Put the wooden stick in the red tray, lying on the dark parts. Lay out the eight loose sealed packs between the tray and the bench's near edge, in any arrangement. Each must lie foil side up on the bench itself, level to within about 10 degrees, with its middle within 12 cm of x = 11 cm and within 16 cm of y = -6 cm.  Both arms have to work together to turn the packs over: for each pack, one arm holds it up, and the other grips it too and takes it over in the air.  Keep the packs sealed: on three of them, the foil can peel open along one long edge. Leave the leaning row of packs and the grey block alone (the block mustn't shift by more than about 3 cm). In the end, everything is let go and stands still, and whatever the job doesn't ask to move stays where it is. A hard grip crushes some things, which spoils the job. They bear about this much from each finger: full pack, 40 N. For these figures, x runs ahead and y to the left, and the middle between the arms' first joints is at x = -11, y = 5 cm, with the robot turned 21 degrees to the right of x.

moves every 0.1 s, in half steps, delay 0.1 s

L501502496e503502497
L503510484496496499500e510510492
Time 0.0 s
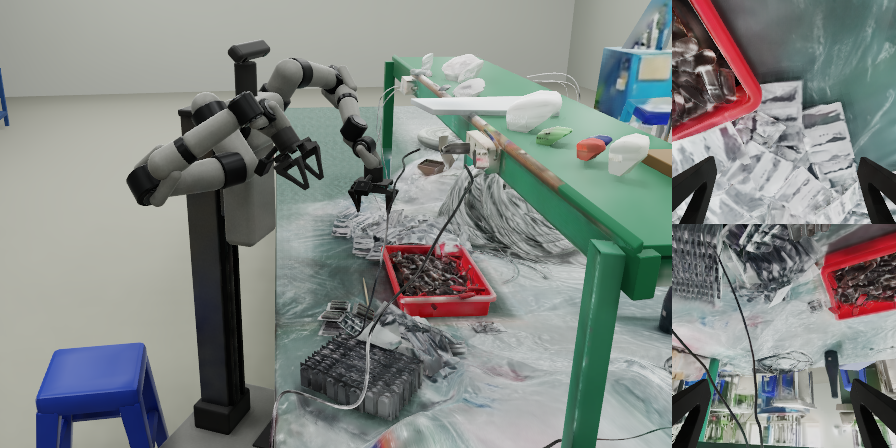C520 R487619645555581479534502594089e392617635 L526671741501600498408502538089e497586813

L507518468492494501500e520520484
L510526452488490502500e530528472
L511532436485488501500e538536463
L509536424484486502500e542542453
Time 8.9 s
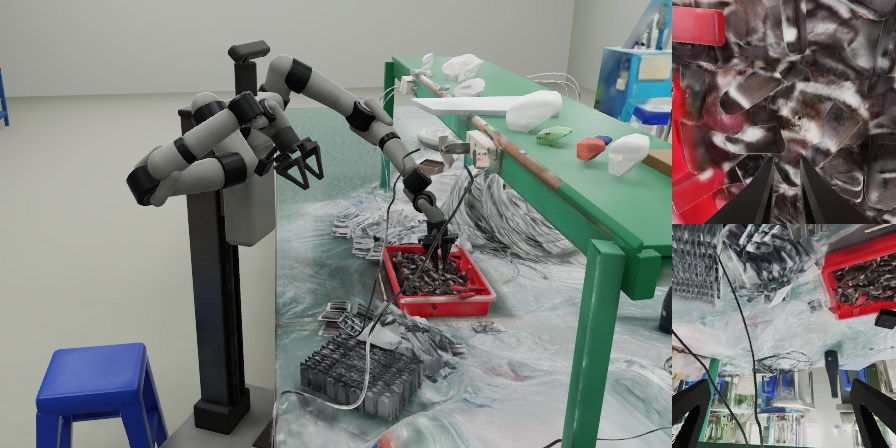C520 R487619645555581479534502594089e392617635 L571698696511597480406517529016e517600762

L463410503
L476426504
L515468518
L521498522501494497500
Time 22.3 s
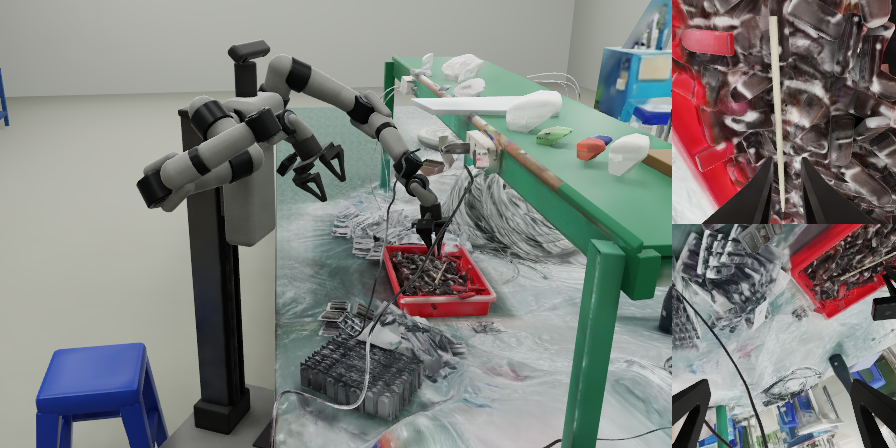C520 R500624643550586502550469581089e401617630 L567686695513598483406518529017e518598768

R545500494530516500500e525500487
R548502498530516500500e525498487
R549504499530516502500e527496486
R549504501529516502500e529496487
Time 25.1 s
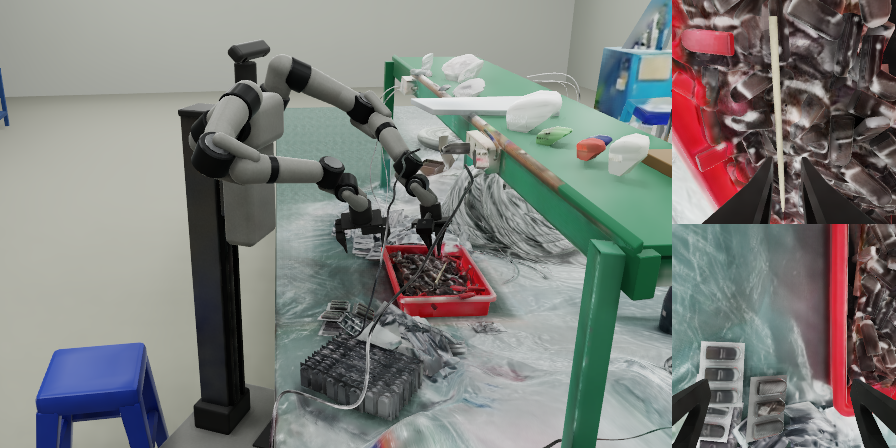C520 R515674671509596526600491500089e433596624 L567686695513598483406518529017e518598768

R465526491486504507500e506480506
R468524488485504505500e504480505
R469522484486506507500e504482505
R473518484488504507500e504484505
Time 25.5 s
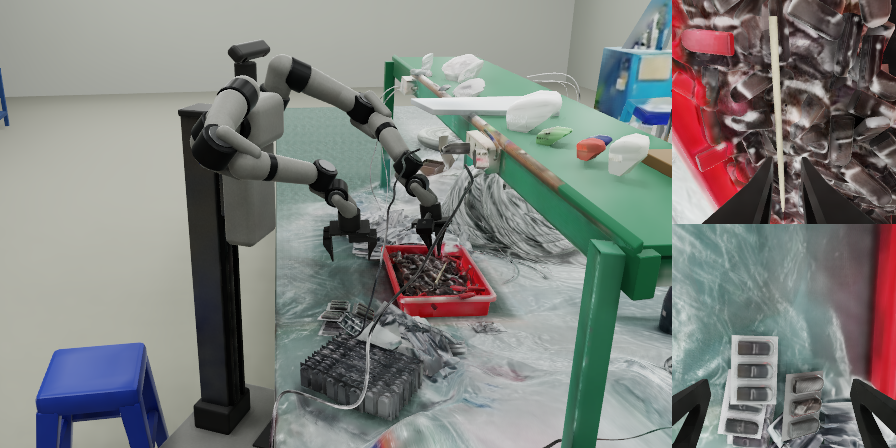C520 R506680670502599517600499498089e433592625 L567686695513598483406518529017e518598768

R479514484486504503500e504486505
R480512486488502502500e501490504
R484508491492502503500e501492504
R491504493494502500500e501492502
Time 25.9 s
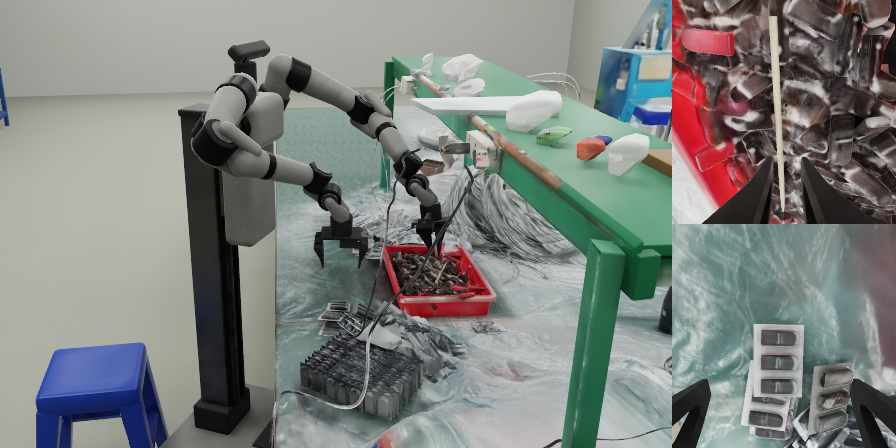C520 R501683668499599510600502496089e434590626 L567686695513598483406518529017e518598768

R496502495e501496502
Re503498501
R503498497
R503500497
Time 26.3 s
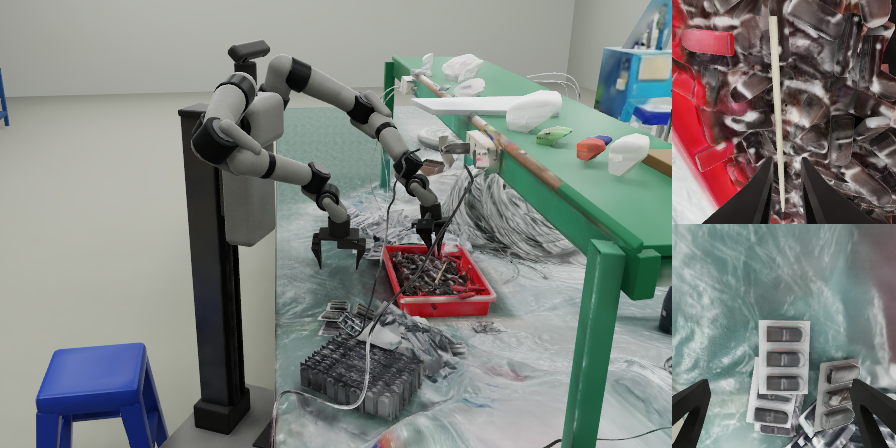C520 R501683668499600509600501496089e434589626 L567686695513598483406518529017e518598768

hold
hold
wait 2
R501530497494500502495 L491498499494502502540
R501560496490500502495 L485498499489504504540
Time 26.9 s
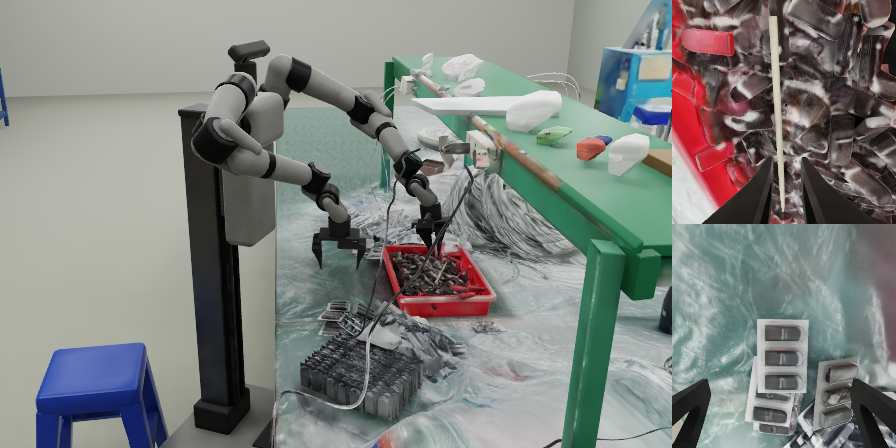C520 R501685666499600507600501495088e435591627 L566686695513598483406518529031e518598769

R497558503492500501492 L485498499489504504540
R493560509492500503495 L485498499488504502525
R501566502490500502500 L481494494484504504513
R501548502494500500500 L486496497489504504500
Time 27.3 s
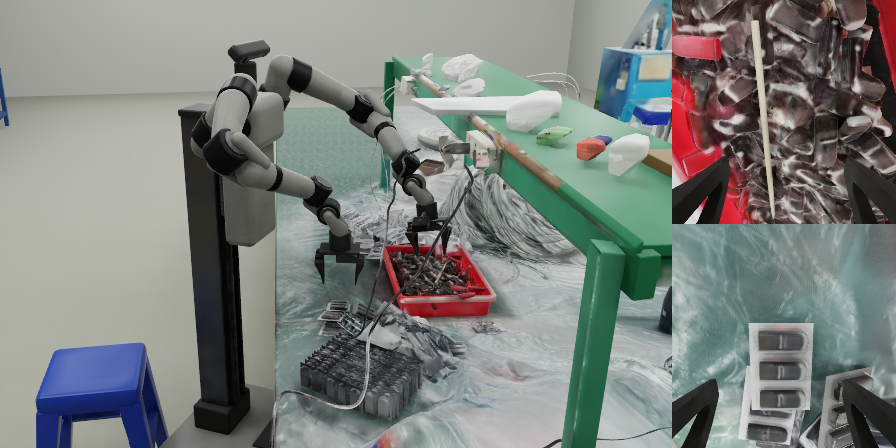C520 R502697665499600499600501494079e440597628 L562686695510596475406518531075e517599774

R493544509494500502500 L490496502489502504500
R501546502489500500500 L482494496484504504500
R501548504494498500500 L477494496482506504500
R495542508 L477496500482506504500
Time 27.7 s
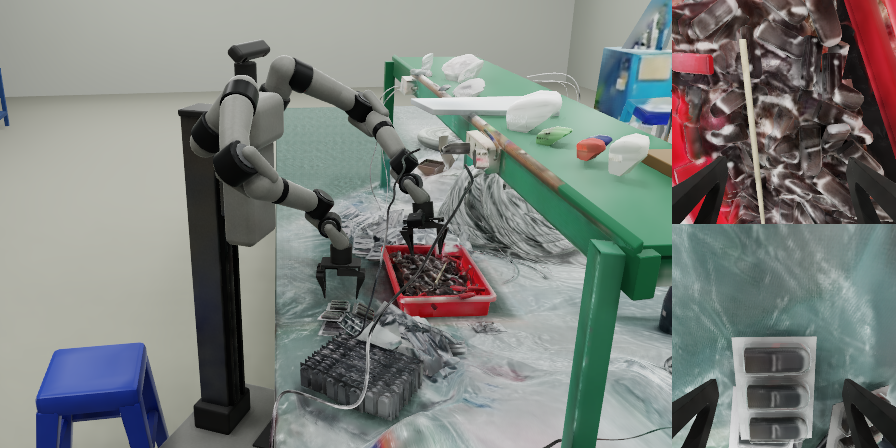C520 R501706666498600493600501494079e444604629 L559686696507594466407518532075e516599780

R499524503 L480494499482504504500
R499516503 L480494499482504504500
R502510506 L478494497481504505500
R499510504 L478492497481504505500
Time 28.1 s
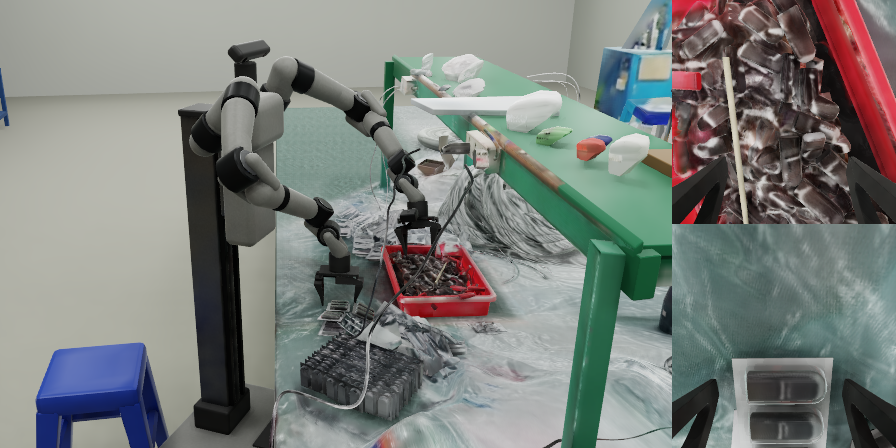C520 R500710665498600493600502493079e445607630 L554685696503589455407519533075e515600786

R501504504502500499495 L480494499482504504500
R502502506502498499495 L480492499482506504500
R500502506503498501492 L478492497482506504500
R499502504501498502492 L478492499482504504500
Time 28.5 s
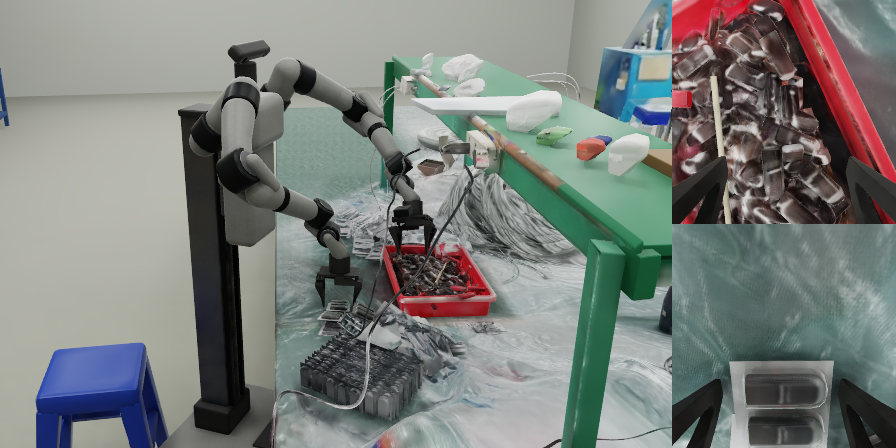C520 R501710665498600493600501493072e445607630 L550685696498584446408520534075e513602791

R499502504500500500492 L478492497482504504500
R499502504502500499492 L478492497482504504500
R497502503503500501492 L480492499481504505500
R496502501501500502492 L480492499481504505500
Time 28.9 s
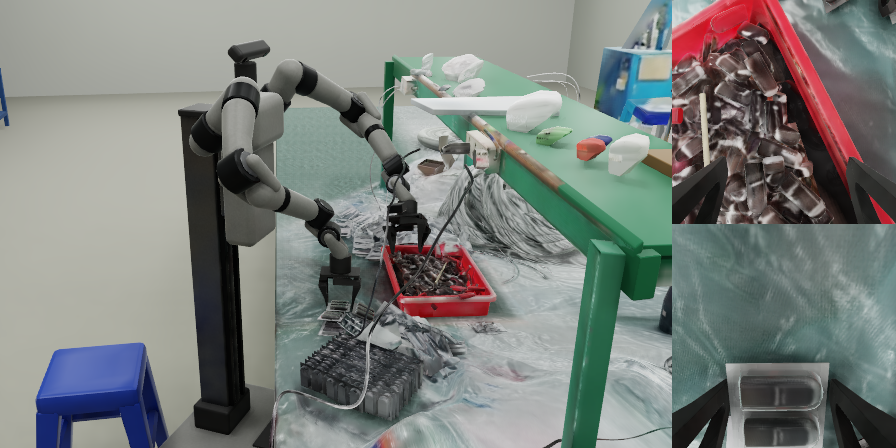C520 R501710665499600493600501494058e445607630 L545684696494577436409521535075e511603795

R497484503500500500492 L480494499482504504500
R498464501502500499495 L478492497482504504500
R501454504508500497495 L477490496482506504500
R505456496511502494506 L478490497482506504500
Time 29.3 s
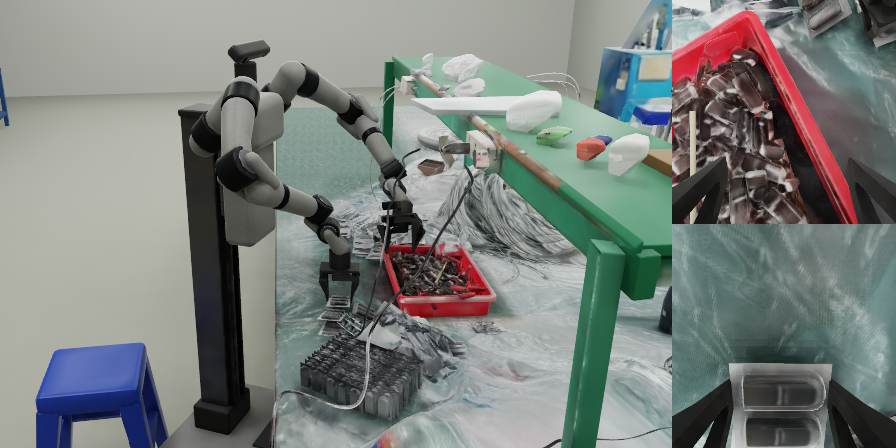C520 R501706667499600496600501495058e443605629 L541683696489569428409522535075e509605798

R506464504523500492500 L478492499482504504500
R510464509529500487500 L478492499482504504500
R508468510533502486500 L478492499482504504500
R499476515536502487500 L480490499482504504500
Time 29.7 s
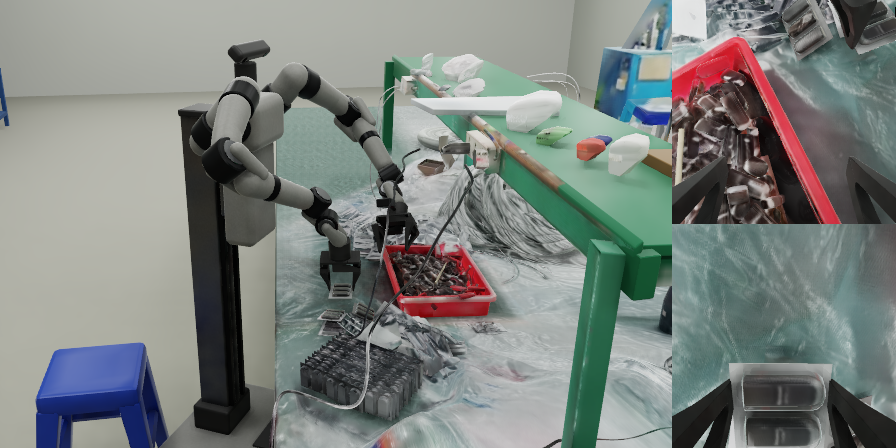C520 R502699670506599516600495495058e436600627 L536683696484560422410523536075e507607801

R500476517538500486500 L480492499482504504500
R503474514538500486500 L480492499481504505500
R503474514536502487500 L480492499481504505500
R504476511536502487500 L482496502482504504500
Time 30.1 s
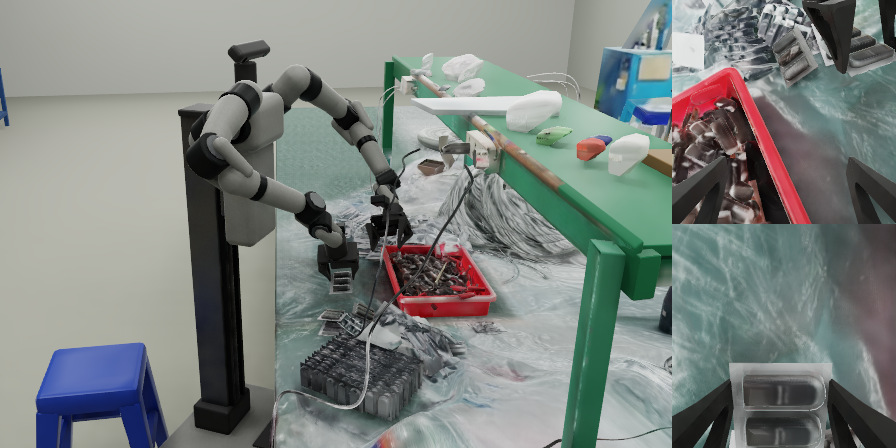C520 R503694675514591540599487494058e429597625 L531681695480550416410524536075e506610802

R502476512536502487500 L482494502484504504500
R504476511536502487500 L482494502484504504500
R505474513538502486500 L481494500482504504500
R507474512538502486500 L482496502482504504500
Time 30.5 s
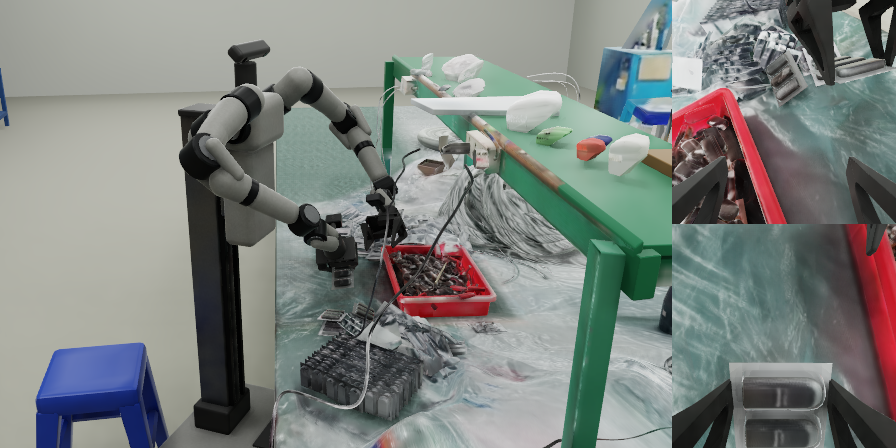C520 R504687680522573565597479489058e426598624 L527680695476538411410526536075e504614803

R505476513536502487500 L479496501482506504500
R506476517536500487500 L478494499482506504500
R507474519538500486500 L476492498484506504500
R509472520540500486500 L473492497482506504500
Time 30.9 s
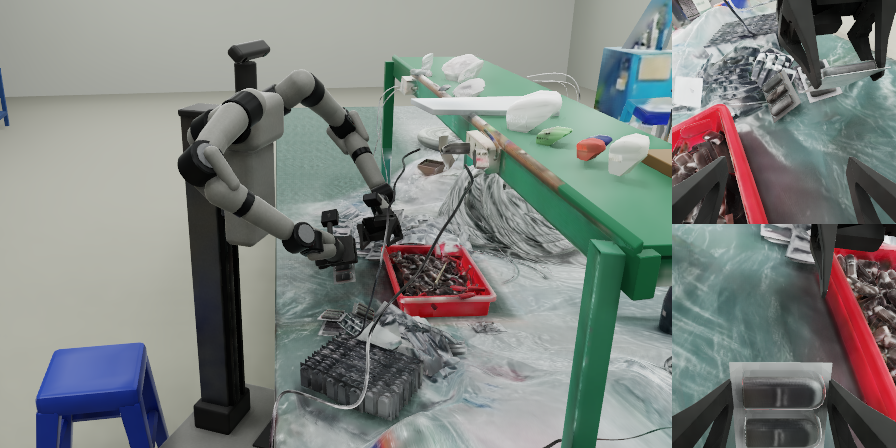C520 R505682683528551581595474483058e425603625 L523680696473528408410527535075e502618804

R506472523540500486500 L476492498482508504500
R506474521538500486500 L476496498482508504500
R506472521538500488500 L473494497482506504500
R506472521540500488500 L475492496482506504500
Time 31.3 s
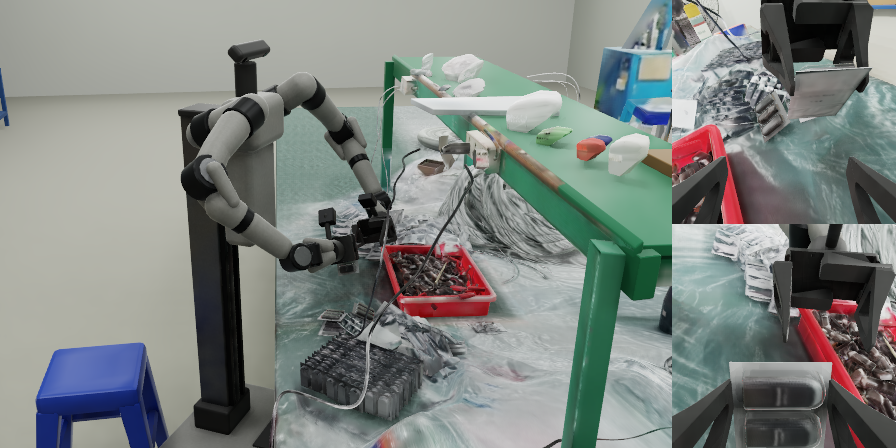C520 R506676687532524591592471475058e426612626 L518679696469516406411528535075e501622803

R505484515524500491500 L484494497490504502500
R503488514519500493500 L489494498490504502500
R504482511522498490500 L489492498488504502500
R508482510524500489500 L485494499488504502500
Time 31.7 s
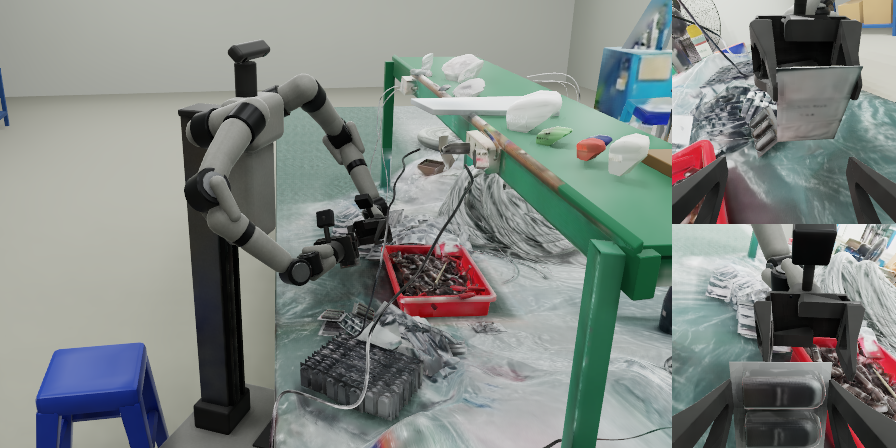C520 R506672690533505594590469470058e427619628 L515678697466509406411529535075e500626803

R503492509513500495500 L490494497492502503500
R503490508511500496500 L495494498494502500500
R503488503513498495500 L495492498492502501500
R504488505513500495500 L491494499492504501500
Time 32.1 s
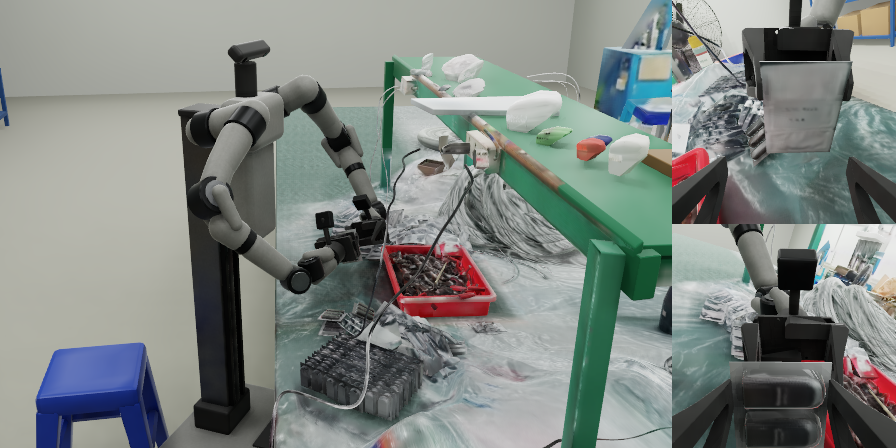C520 R507670692533495594589470467058e428624629 L514678697465505406411530535075e499628802

R505490507513500495500 L490496497492504501500
R504488505512500493500 L494492496492502501500
R506490504512500493500 L494492496494502500500
R503492503508500497500 L496494499
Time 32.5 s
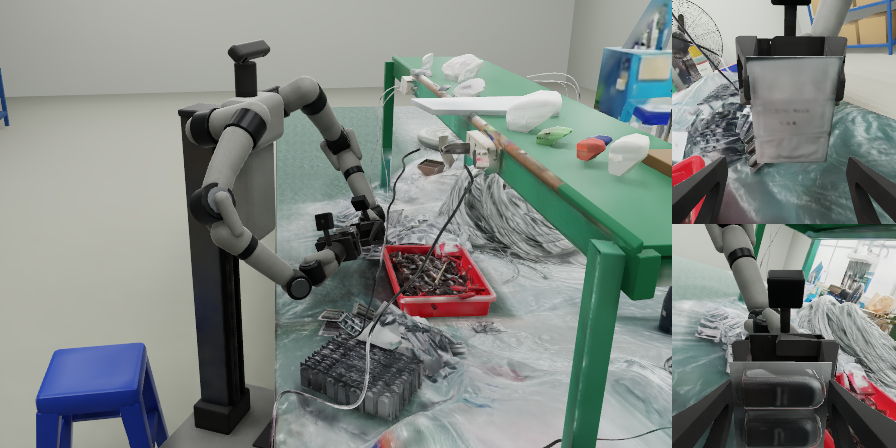C520 R507668693532485594589470465058e429627631 L512678696464501407411530535075e498629801

R504496501 L499494498
L499494498
L499494498
L499494498
L500496500
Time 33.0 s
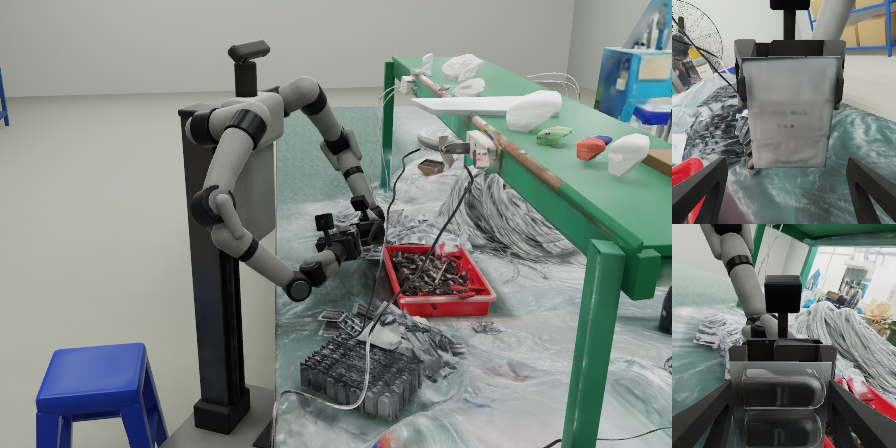C520 R507668693532484593588470464058e429629632 L512678697463501407411530535075e498630801

L502496499
hold
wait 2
L492498484503500501500
L485494469507500502500
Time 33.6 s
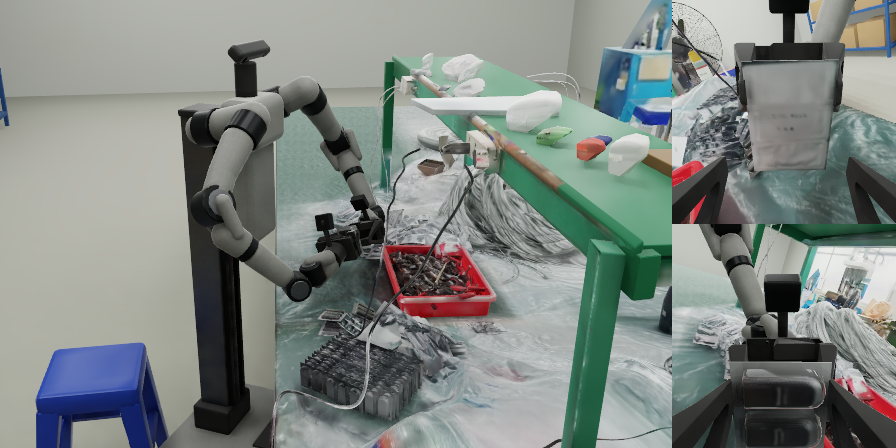C520 R507668693532484593588470464058e429629632 L512678696463500407411530535075e498630801

L482492462509498501500
L481492464508498499500
L490496474506498498500
L491498480
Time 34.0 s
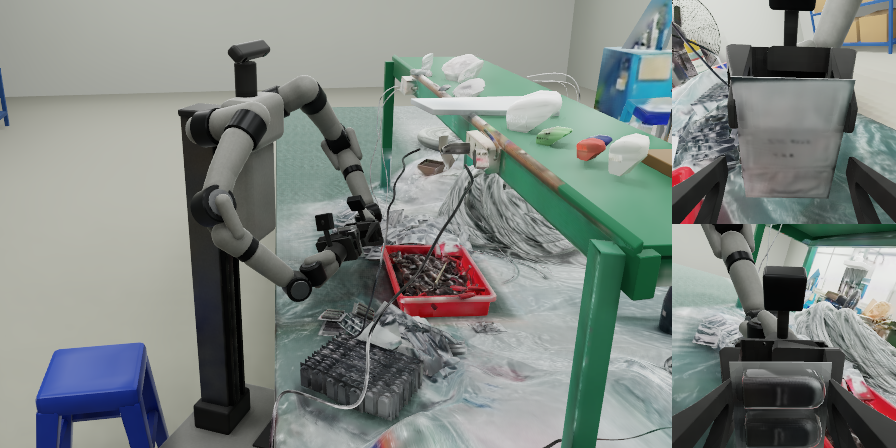C520 R507668693532484593588470464058e429629632 L509677690465505407410527535075e499629800

L494500489502500499495
L496500495502500499495
L499502498502500499492
L500502500500500500492
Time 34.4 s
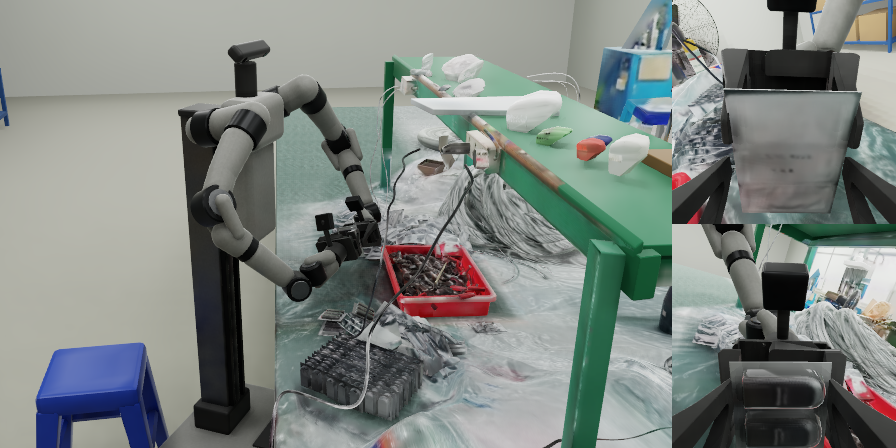C520 R507668693532484593588470464058e429629632 L508676688464505407411527536068e499629800

L500502500500500500492
L499500498500500500492
L499500498500500500492
L500500500500500500492
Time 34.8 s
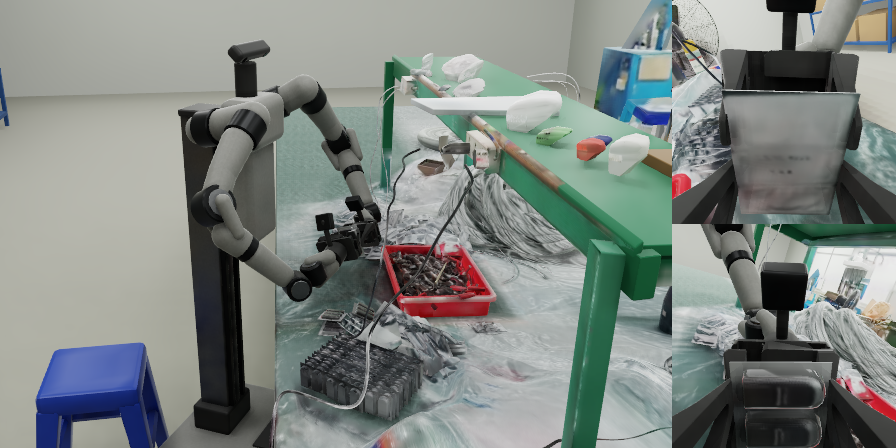C520 R508668693533484593588470464058e429629632 L508676688464505407411527536058e500629800

L500502500500500500495
L500500500500500500495
R498502501500500500514 L498500501500500500506
R498502501500500500513
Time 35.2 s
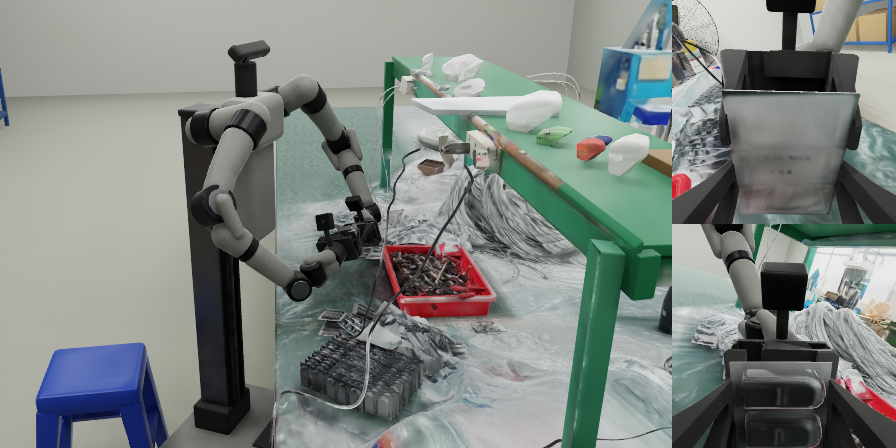C520 R508668693533484593588470464061e429629632 L508676688464505407411527536058e500629800

R498500501500500500508
hold
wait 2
R495506481498500501500 L502502506501500497500
R488510460494500502500 L505502513
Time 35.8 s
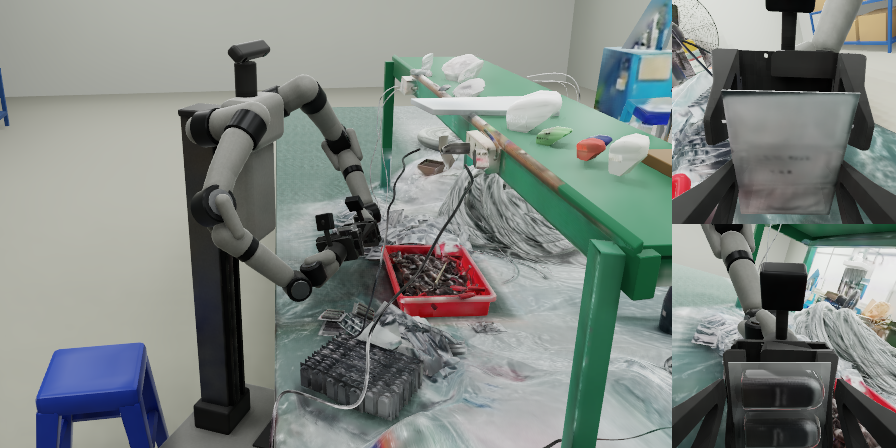C520 R507668693532484593589470465070e429627631 L508677688464505407411527536058e500628800

R491514452486500507511 L507504519506502494500
R497516456476500511511 L508506523511506490500
R504514464469498513507 L507508525516508486500
R506514470467498514500 L505512526518510485500
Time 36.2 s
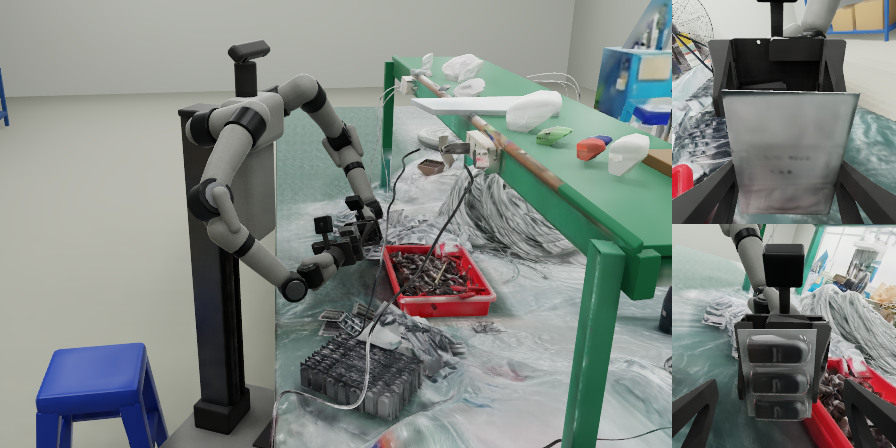C520 R506671685532499595591471470080e428621628 L509678692463513408413530540058e500625802

R509514471466498517500 L504516528517512483500
R509516473464500519500 L506516530519512482500
R511514473464500517500 L505516530521512482500
R511514473464498517500 L505516530522512479500
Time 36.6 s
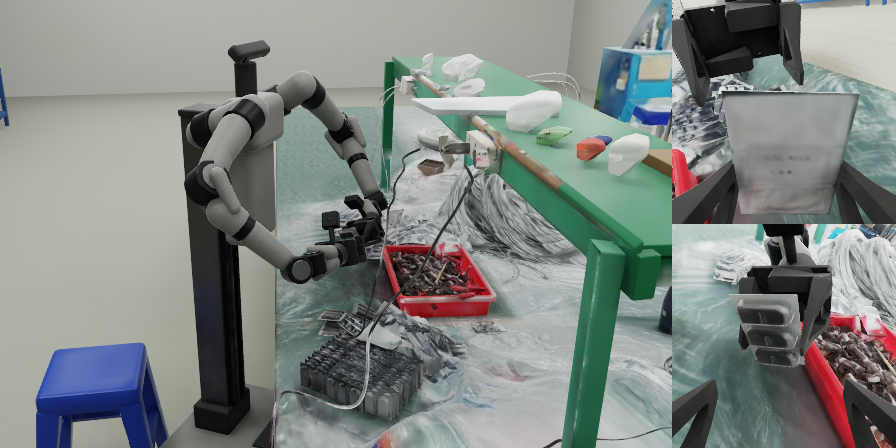C520 R508675680529526592595476477080e428611625 L509681697458529414421534550058e502619804

R511514473462498518500 L505516530522512479500
R509512473462498518500 L505516530522512479500
R508512474463498515500 L505516532522512479500
R509514473464498517500 L507516531522512479500
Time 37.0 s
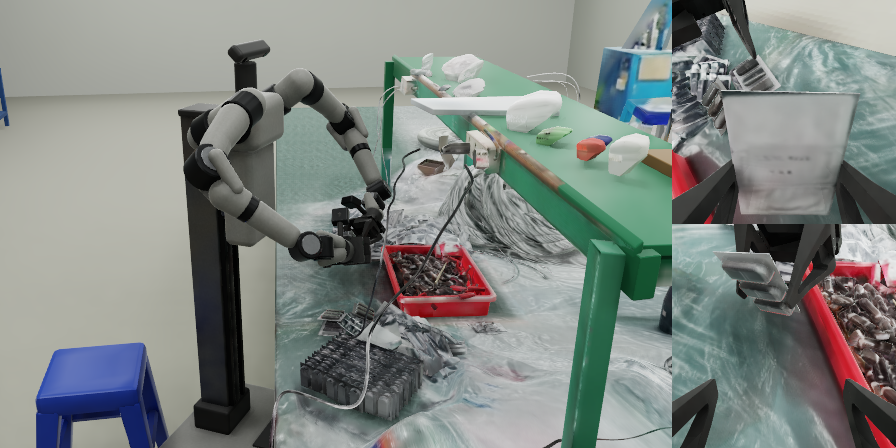C520 R510678675523552582597483483080e428602624 L510685703457547423430537562058e503612805

R508514476462498518500 L507516531522512479500
R508512476462496518500 L507516531522512479500
R509510478464496517500 L505516532523512481500
R511512479464496517500 L507516531523512481500
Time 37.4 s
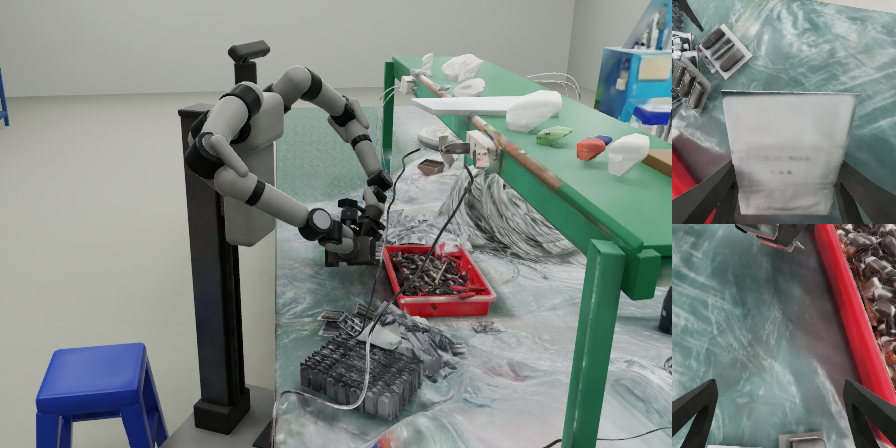C520 R511682669514575565599493487080e431596625 L511688708459564435441536572058e503607806

R511512483466496517500 L506514530522512479500
R513512483466496517500 L507514531522512479500
R510512481466496517500 L507514531522512479500
R511510483466496517500 L510516533522510479500
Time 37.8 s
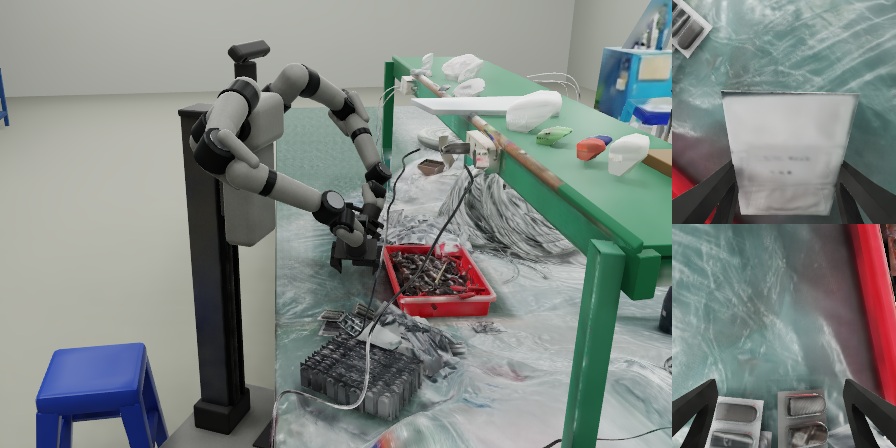C520 R513686664502590544599503489080e436595626 L511692714464578449452532582058e503602806

R511510483464496517500 L507514531523512481500
R513510483464496517500 L507514531523512481500
R513512483464496519500 L511514530522512479500
R513512478464498517500 L508514529522512479500
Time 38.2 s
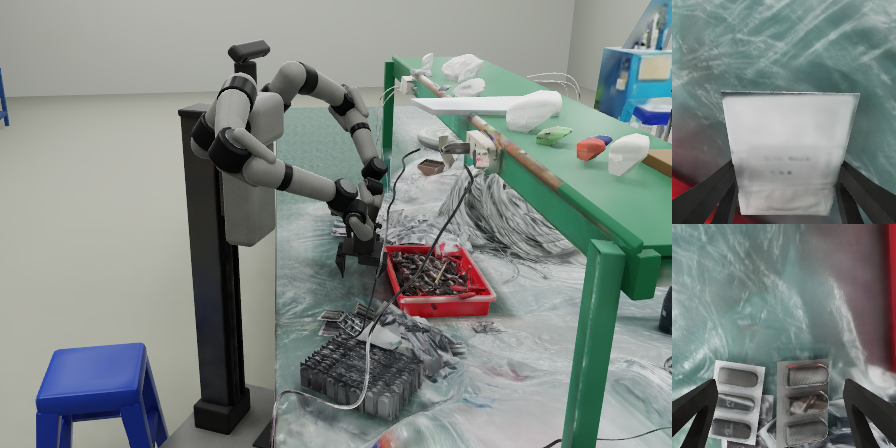C520 R514689660488597520598514489080e444595628 L512695720472589464463524590058e503598806

R514512480466498517500 L506512528522510479500
R513510483467498516500 L505510526519510482500
R511504490478498510500 L505504513513508489500
R508508499492498503500 L506504511510504492500
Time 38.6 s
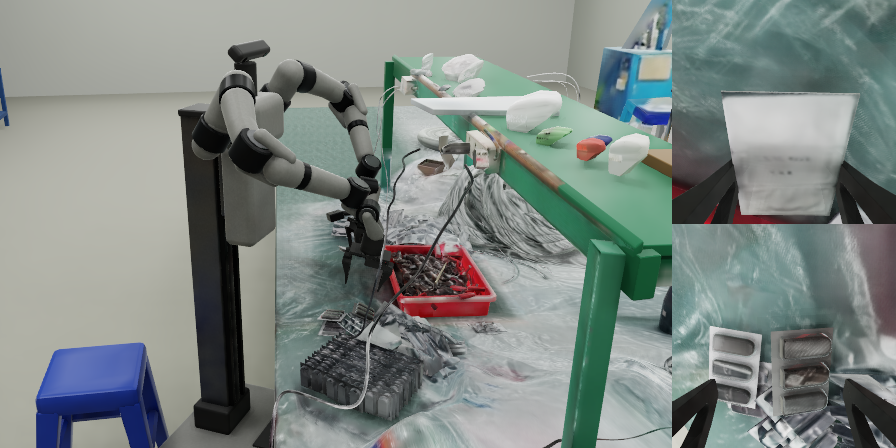C520 R516691656478598499597522487080e453596632 L513698726481596478472516594058e503596806

R504512499 L503502508508504493500
R501516496 L501504508506504494500
R497516499 L502502506506504494500
R499514503 L502502506507504495500
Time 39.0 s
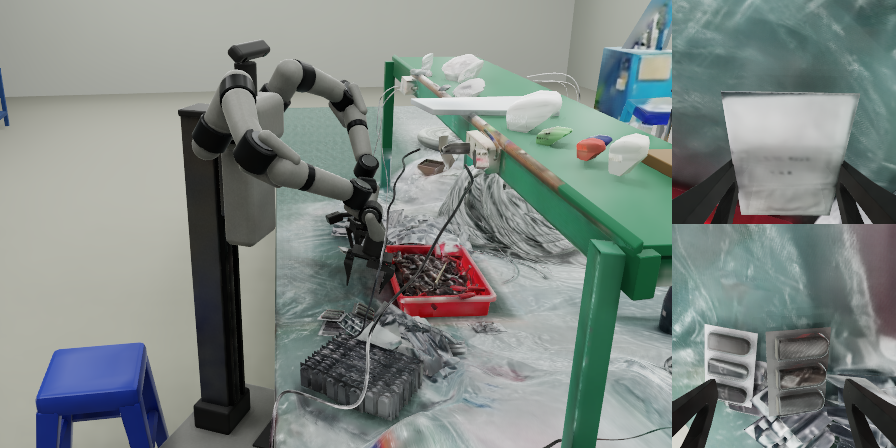C520 R516693656477597499597523487080e454597633 L514699727485597482474514596058e504596805

R500514500 L501502504505504496500
R503514501 L504502505505502496500
R502514499 L502502506505502496500
R502510499
